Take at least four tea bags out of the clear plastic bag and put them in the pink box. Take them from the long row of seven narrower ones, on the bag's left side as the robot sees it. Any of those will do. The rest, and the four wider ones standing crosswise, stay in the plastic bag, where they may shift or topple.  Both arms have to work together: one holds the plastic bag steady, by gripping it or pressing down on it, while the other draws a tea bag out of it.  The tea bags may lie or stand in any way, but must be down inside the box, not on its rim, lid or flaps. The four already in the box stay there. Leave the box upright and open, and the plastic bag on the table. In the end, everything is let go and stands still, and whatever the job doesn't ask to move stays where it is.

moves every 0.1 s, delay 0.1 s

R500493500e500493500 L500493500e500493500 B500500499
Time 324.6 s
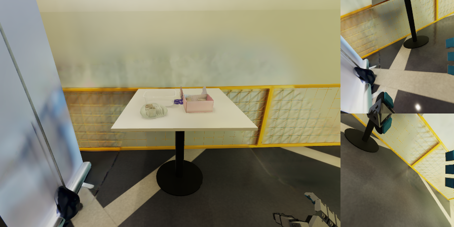C524 R623667361488571569401497486142e619638258 L391697335474540588597507525145e376644250 E500524

R500486500e500486500 L500486500e500486500
R500482500e500482500 L500482500e500482500
R500482500e500482500 L500482500e500482500
R500482500e500483500 L500482500e500482500
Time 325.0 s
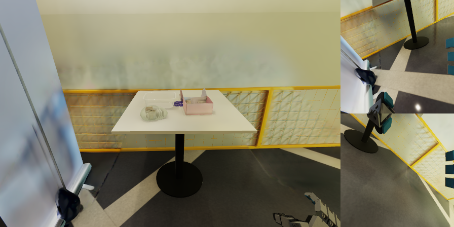C523 R618663362488571569401497487142e614635259 L387693338475540588597507524145e371641253 E500524

R500482500e500483500 L500483500e500483500
R500483500e500483500 L500483500e500483500
R500483500e500482500 L500482500e500482500
R499482500e500482500 L500482500e500482500
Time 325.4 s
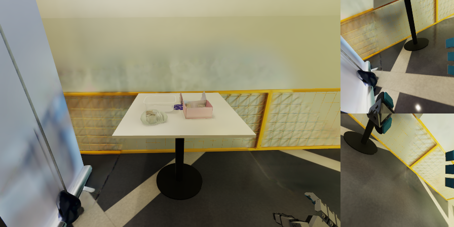C524 R623666361488571569401497486142e619637258 L391695336475540588597507524145e375644251 E500524

R499482500e500482500 L500482500e500482500
R500482500e500482500 L500483500e500482500
R500482500e500482500 L500483500e500482500
R500482500e500483500 L500482500e500483500
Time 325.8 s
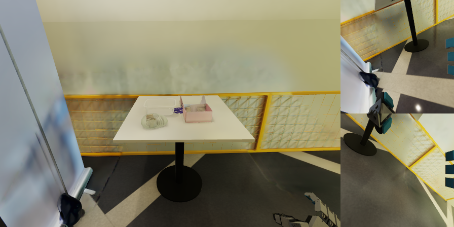C524 R623665363488571569401497486142e619636260 L391694337474540588597507525145e376642252 E500524

R500482500e500483500 L500482500e500483500
R500482500e500482500 L500483500e500482500
R500482500e500482500 L500482500e500482500
R500483500e500482500 L500482500e500483500
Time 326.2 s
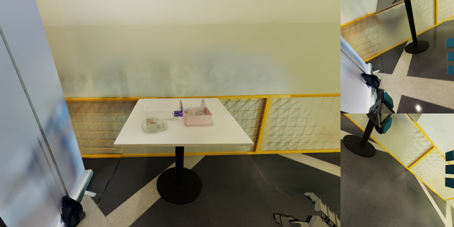C524 R624669359488571569401497486142e620641257 L392699334475540588597507525145e377647249 E500524

R500483500e500483500 L500483500e500483500
R500482500e500482500 L500483500e500482500
R500482500e500482500 L500482500e500482500
R500482500e500482500 L500482500e500482500
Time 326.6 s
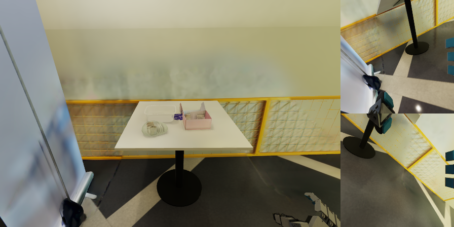C524 R621668360488571569401497487142e617639258 L389697336475540588597507524144e373645251 E500524

R500482500e500483500 L500483500e500483500
R500482500e500483500 L500482500e500483500
R500483500e500482500 L500482500e500482500
R500483500e500482500 L500482500e500482500
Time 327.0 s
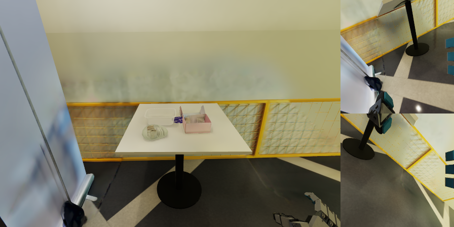C524 R622668357487571569401497485142e619639255 L390697330474540588596507526144e376645245 E500524

R500482500e500482500 L500482500e500482500
R500482500e500482500 L500483500e500482500
R500482500e500482500 L500483500e500482500
R500482500e500483500 L500482500e500483500
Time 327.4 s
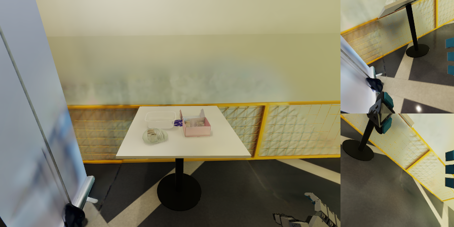C525 R626670360487571569401497486142e622641258 L394699334474540588596507525144e379647249 E500524

R500482500e500483500 L500482500e500483500
R500483500e500482500 L500483500e500483500
R500483500e500482500 L500483500e500482500
R500482500e500482500 L500482500e500482500
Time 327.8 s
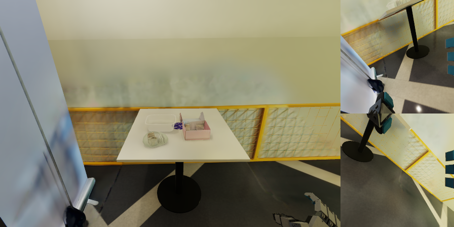C524 R622668359488571569401497486142e619640256 L391698333474540588597507525144e375646248 E500524

R500482500e500482500 L500482500e500482500
R500482500e500483500 L500482500e500483500
R500482500e500483500 L500482500e500483500
R500483500e500482500 L500483500e500482500
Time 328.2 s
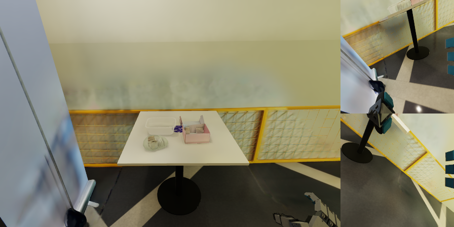C525 R620670362487571569401497485142e617642260 L388700334473540588596507526144e374648248 E500524

R500483500e500482500 L500483500e500482500
R500482501e500482500 L500482500e500482500
R500482500e500483500 L500482500e500482500
R500482500e500483500 L500483500e500482500
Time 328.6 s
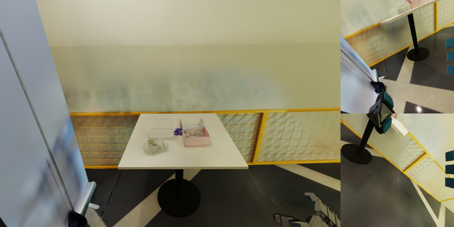C524 R621668362487571569401497485142e618640259 L390697334474540588596507526144e375646249 E500524

R500486500e500486500 L500486500e500486500
R500493500e500493500 L500493500e500493500
Re498497500 Le500496500
Re498497500 Le500496500
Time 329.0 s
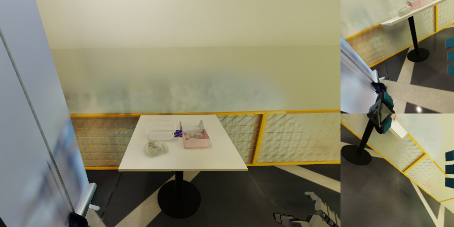C524 R623668360487571569401497485142e620641257 L391698333474540588596507526144e376647248 E500524

Re498496501 Le500497500
Re498496501 Le501497500
hold
hold
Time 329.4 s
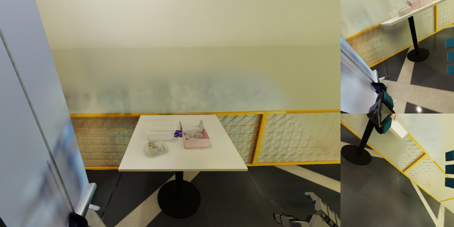C524 R623668360487571569401497485142e620641257 L391698333474540588596507525144e377647248 E500524

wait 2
R495498498501503507460 L509497498500500497500
R490495496502507515460 L518495495500499494500
R487494494503509519460 L523494492500498492500
R485494494504510521460 L526493491499498491500
